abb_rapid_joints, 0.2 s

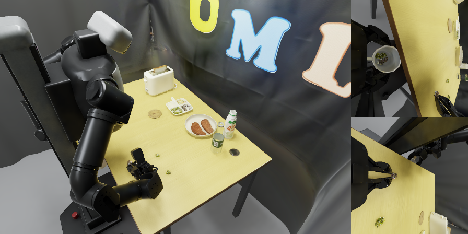R joints 43 -35 7 -105 14 -26 60, 57 -98 11, -9 83 -54, 99 11 0, 11. L joints 60 20 -28 -78 -4 -33 22, -62 132 -85, 66 -24 -71, -34 -94 1, 80. Camera -121 -832 962, 41 64 -65, 85 -53 0
T_ROB_R: MoveAbsJ [43.1,-34.7,6.9,-105.2,14.2,-26.0,60.0], vmax, fine, tool0;
T_ROB_R: g_MoveTo 11.3;
T_ROB_L: MoveAbsJ [60.2,20.4,-27.8,-78.2,-4.2,-32.5,21.7], vmax, fine, tool0;
T_ROB_L: g_MoveTo 79.9;

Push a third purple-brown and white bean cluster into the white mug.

T_ROB_R: MoveAbsJ [41.3,-33.8,9.1,-106.7,15.9,-23.8,61.2], vmax, fine, tool0;
T_ROB_R: g_MoveTo 11.2;
T_ROB_L: g_MoveTo 38.5;
